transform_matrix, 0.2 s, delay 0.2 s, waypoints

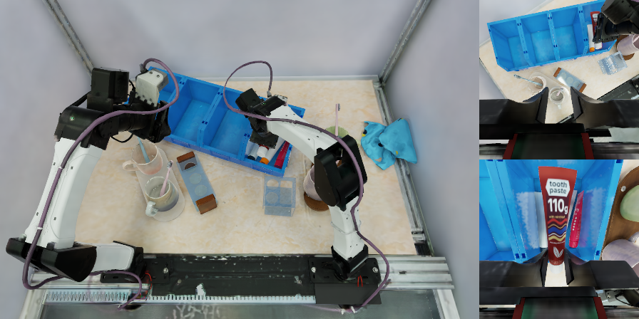R 387 -90 103, 43 -20 -88, -37 -93 3, 33. L 303 196 320, 62 -38 -69, -51 -86 1, 48. Camera -159 -26 964, 49 2 -87, 0 -100 -3
right matrix: 0.824 -0.371 0.429 0.387 -0.316 -0.928 -0.195 -0.090 0.470 0.025 -0.882 0.103; gripper: 0.033
left matrix: 0.595 -0.514 0.618 0.303 -0.349 -0.858 -0.378 0.196 0.724 0.009 -0.689 0.320; gripper: 0.048

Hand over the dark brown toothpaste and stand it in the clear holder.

right matrix: 0.692 -0.239 0.681 0.376 -0.184 -0.971 -0.153 -0.092 0.698 -0.020 -0.716 0.168; gripper: 0.021
left matrix: 0.598 -0.513 0.616 0.304 -0.352 -0.859 -0.373 0.196 0.720 0.007 -0.694 0.320; gripper: 0.049
